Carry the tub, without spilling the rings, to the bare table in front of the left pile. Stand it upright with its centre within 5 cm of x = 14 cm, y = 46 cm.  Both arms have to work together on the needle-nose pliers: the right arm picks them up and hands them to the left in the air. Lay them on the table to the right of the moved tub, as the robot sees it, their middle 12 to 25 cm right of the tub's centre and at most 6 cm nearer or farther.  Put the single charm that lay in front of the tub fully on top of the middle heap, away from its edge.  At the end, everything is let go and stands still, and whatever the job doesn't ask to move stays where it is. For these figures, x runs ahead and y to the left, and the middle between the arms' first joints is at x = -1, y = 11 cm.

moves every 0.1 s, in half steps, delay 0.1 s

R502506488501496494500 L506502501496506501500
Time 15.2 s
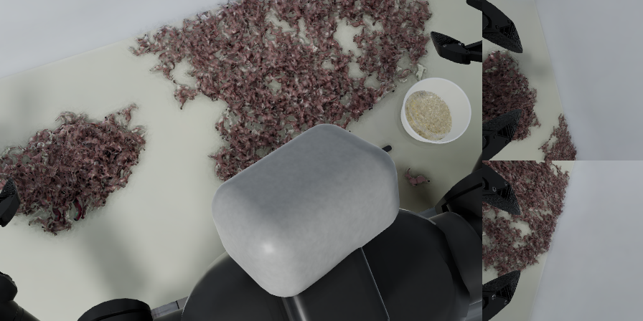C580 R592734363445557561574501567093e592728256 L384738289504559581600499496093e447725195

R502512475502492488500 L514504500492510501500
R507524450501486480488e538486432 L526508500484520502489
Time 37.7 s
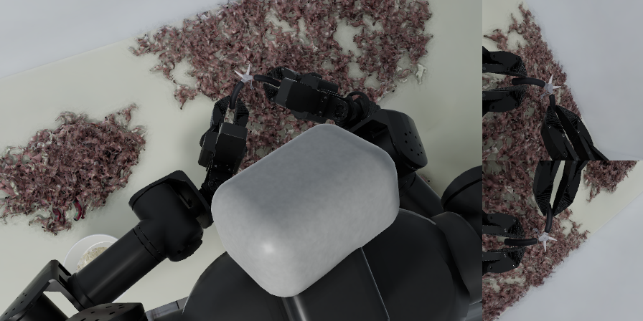C580 R511762340444567549532464587013e599725246 L495766332514547587596516476014e423717220

hold
hold
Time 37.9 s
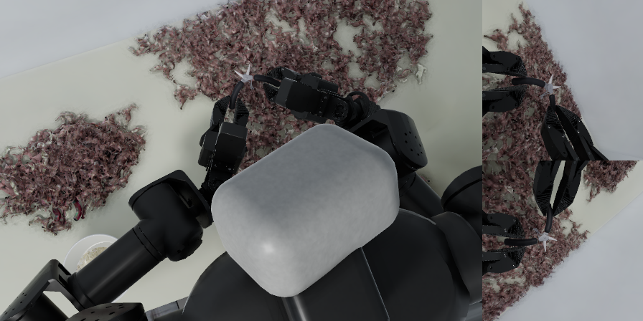C580 R511762340444567549532464587013e599725246 L495766332514547587596516476014e423717220

hold
R500502500500500500518
R500502500500500500518
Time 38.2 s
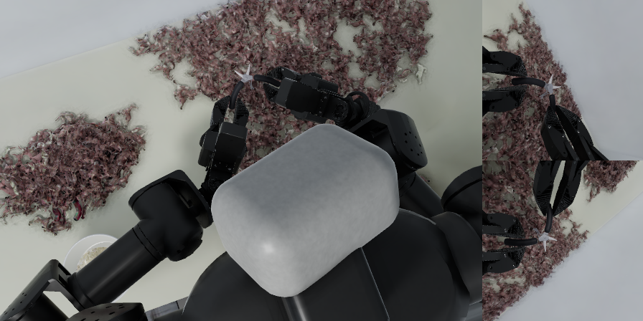C580 R511762340444567549532464587014e599725246 L495766332514547587596516476014e423717220

R502502500500500500516
R502502500498502500507
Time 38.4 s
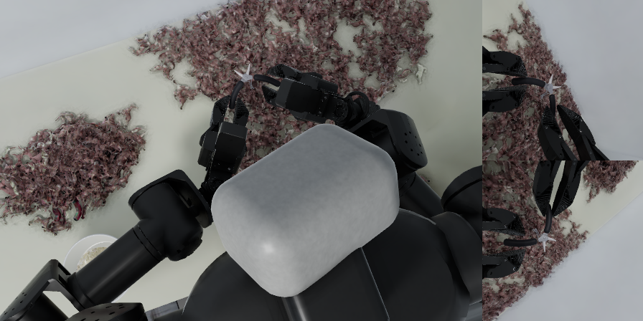C580 R511762340444567548532464588029e599725245 L494766332514547587596516476014e423717220

hold
hold
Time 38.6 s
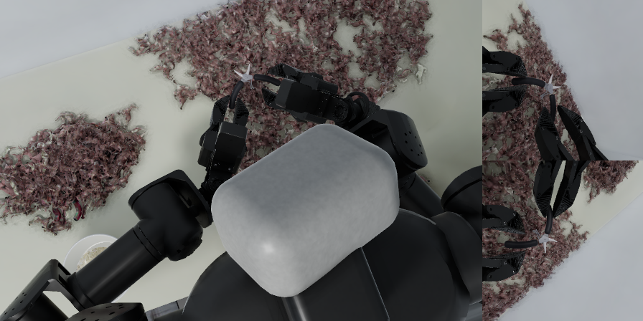C580 R511763340444568548532465588030e599725245 L494766332514547587596516476014e423717220

hold
hold
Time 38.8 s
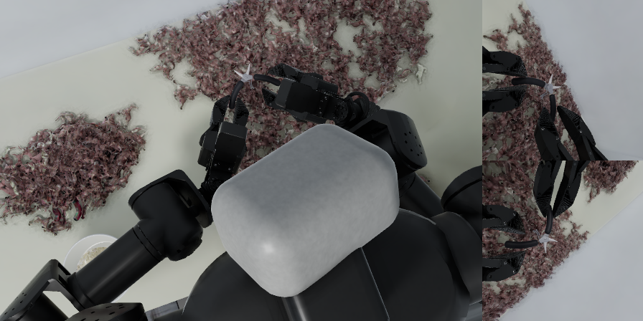C580 R511762340444568548532464588030e599725245 L494766332514547587596516476014e423717220

R511488494
R520476485
R545464465499498496500
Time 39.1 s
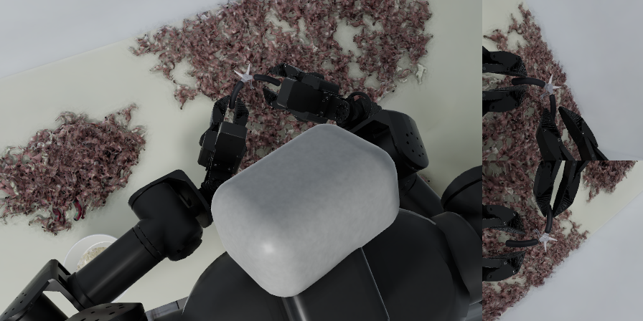C580 R512760339444568548533464587030e601724244 L494766332514547587596516476014e423717220

R564458452497496494500
R589484444492490489500 L490500485498498498490
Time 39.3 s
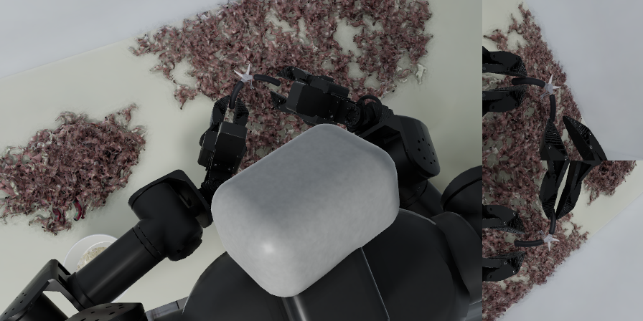C580 R518756334445569547531465588030e606721242 L494766332514547587596516476014e423717220

R605512442488484486500 L481502470496498499490
R619528442485484480500 L465504441491496497490
